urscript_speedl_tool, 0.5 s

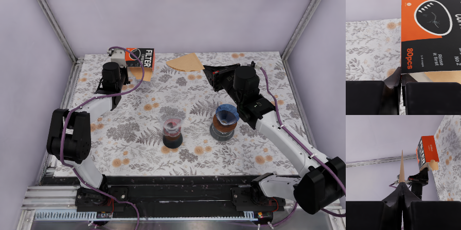R 108 616 556, -35 18 92, 7 98 -17, 0. L -235 784 691, 2 29 96, 100 5 -3, 2. Camera 953, -1 86 51, 100 2 0

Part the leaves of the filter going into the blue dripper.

speedl(in_tool([0.000, 0.000, 0.000, 0.00, 0.00, 0.00]), a=5) # right
rq_move(255) # right
speedl(in_tool([-0.087, -0.064, 0.040, -0.08, 0.03, 0.03]), a=5) # left
rq_move(255) # left
